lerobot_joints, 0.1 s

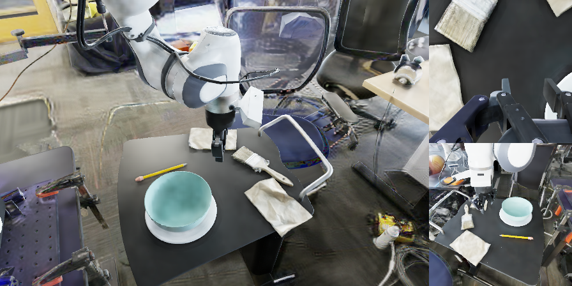R joints -6 41 13 -117 -21 157 -125, 575 80 98, 2 0 -100, -54 -84 -1, 42. Camera 338 -420 654, 29 67 -68, 92 -40 0
{"j1.pos": -6.2, "j2.pos": 40.6, "j3.pos": 12.5, "j4.pos": -117.4, "j5.pos": -20.7, "j6.pos": 157.4, "j7.pos": -125.1, "grip.pos": 48}

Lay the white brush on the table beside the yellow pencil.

{"j1.pos": -4.8, "j2.pos": 50.2, "j3.pos": 9.9, "j4.pos": -97.8, "j5.pos": -13.5, "j6.pos": 146.8, "j7.pos": -115.2, "grip.pos": 47}
